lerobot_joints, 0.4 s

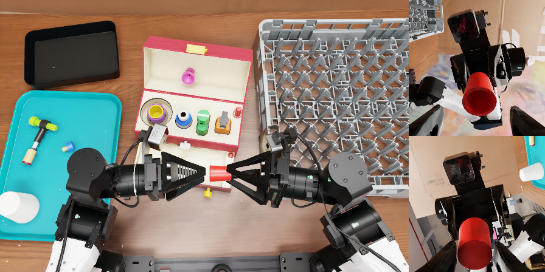R joints 24 43 29 7 -56 100, 170 -22 304, 18 98 -5, -28 0 -96, 26. L joints -13 46 28 13 73 -85, 169 42 303, 5 -100 -1, 2 -1 100, 51. Camera 32 36 907, 33 -1 -94, -2 -100 1
{"right_j1.pos": 24.0, "right_j2.pos": 42.9, "right_j3.pos": 29.1, "right_j4.pos": 6.5, "right_j5.pos": -55.8, "right_j6.pos": 99.7, "right_grip.pos": 30, "left_j1.pos": -12.5, "left_j2.pos": 46.0, "left_j3.pos": 27.8, "left_j4.pos": 13.4, "left_j5.pos": 72.9, "left_j6.pos": -85.1, "left_grip.pos": 57}

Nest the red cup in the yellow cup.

{"right_j1.pos": 24.0, "right_j2.pos": 42.9, "right_j3.pos": 29.1, "right_j4.pos": 6.5, "right_j5.pos": -55.8, "right_j6.pos": 99.7, "right_grip.pos": 25, "left_j1.pos": -15.9, "left_j2.pos": 47.5, "left_j3.pos": 31.2, "left_j4.pos": 11.9, "left_j5.pos": 70.0, "left_j6.pos": -82.6, "left_grip.pos": 59}
